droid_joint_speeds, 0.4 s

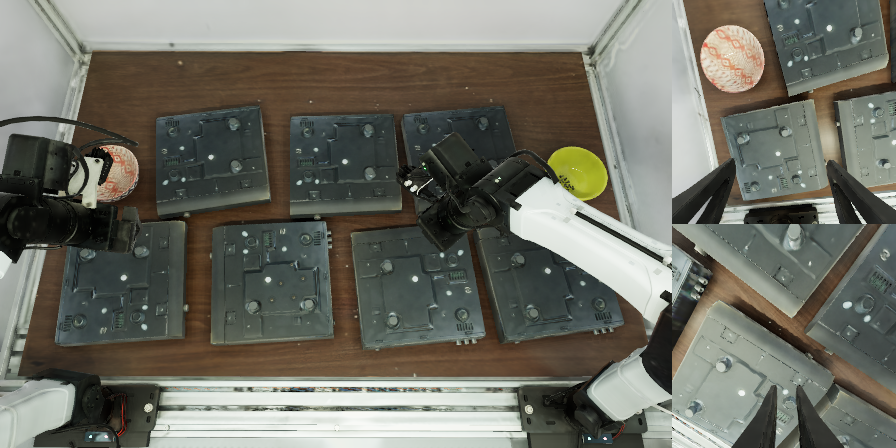R joints 38 101 75 -50 -2 -3, 292 -160 97, 17 17 -97, 66 -75 -2, 17. L joints -8 72 62 -61 0 0, 265 362 162, 32 -4 -95, -13 -99 0, 88. Camera -1 6 861, 36 0 -93, 0 -100 0

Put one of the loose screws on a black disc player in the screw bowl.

[0.32, 0.20, 0.25, -0.04, 0.04, 0.09, 0.80, 0.00, 0.00, 0.00, 0.00, 0.00, 0.00, 0.00]
